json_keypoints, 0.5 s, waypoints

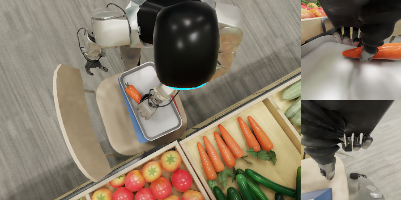R -47 -275 145, 30 55 -78, -1 82 57, 72, tips -17 -65 142, -16 -158 135, 5 -90 98, 16 -93 90, 31 -98 80. L 136 -84 216, -21 -3 -98, 68 -73 -12, 21, tips -12 92 134, -15 126 132, -3 95 93, 11 100 86, 25 101 78. Camera 230 -67 1159, -11 1 -99, 10 100 0
{"right": {"points": [-82.8, -340.3, 239.6, -46.7, -312.6, 119.3, -47.8, -236.9, 171.6], "thumb": [-16.7, -64.9, 142.1], "index": [-16.3, -158.0, 135.3], "middle": [4.6, -90.4, 98.5], "ring": [16.3, -92.5, 90.4], "little": [31.4, -98.0, 80.3]}, "left": {"points": [160.5, -80.5, 332.9, 149.4, -99.2, 213.1, 121.6, -69.3, 218.0], "thumb": [-11.5, 92.4, 134.1], "index": [-14.6, 126.3, 132.3], "middle": [-2.9, 95.3, 93.1], "ring": [10.9, 99.5, 86.3], "little": [25.4, 100.7, 77.8]}}

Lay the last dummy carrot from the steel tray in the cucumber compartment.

{"right": {"points": [-82.9, -340.5, 239.7, -46.8, -312.9, 119.5, -47.9, -237.2, 171.7]}, "left": {"points": [156.4, -62.0, 352.9, 141.0, -77.4, 234.2, 123.0, -60.2, 236.9], "thumb": [-11.6, 92.3, 134.1], "middle": [-3.0, 95.3, 92.9]}}
